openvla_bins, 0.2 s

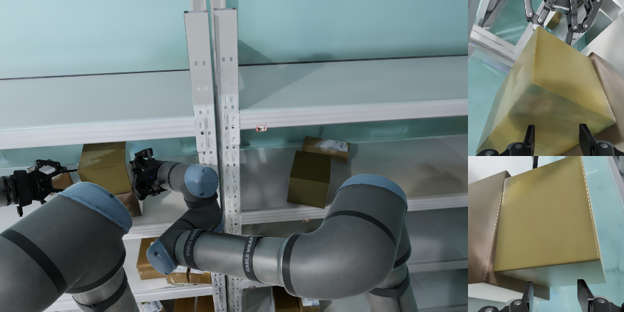R -298 42 917, -74 -6 67, -12 -97 -22, 48. L -465 68 885, 69 -13 71, 17 99 1, 47. Camera 696, -2 -83 -55

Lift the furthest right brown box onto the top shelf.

126 125 132 128 128 128 138 127 125 133 128 128 128 135
